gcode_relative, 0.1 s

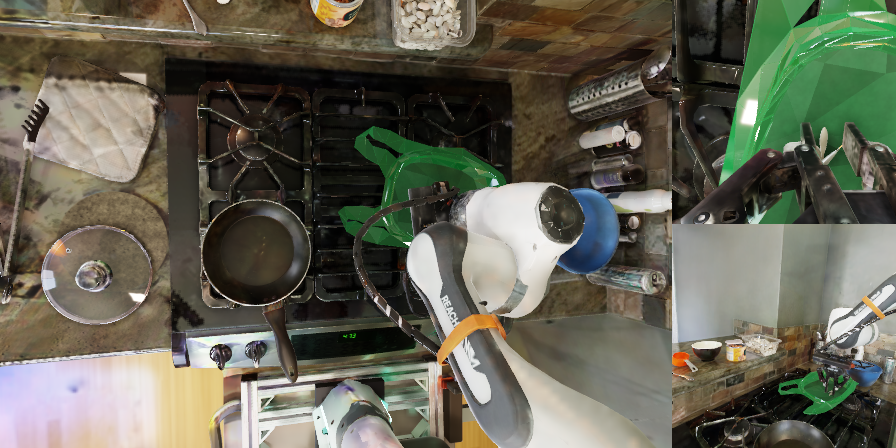R 456 -127 84, -1 0 -100, 99 12 -1, 28. Camera 452 209 770, -1 -21 -98, 0 -98 21

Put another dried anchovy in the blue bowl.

G91 G1 X-0.2 Y0.0 Z-2.3 A0.0 B0.0 C0.0 S27.8
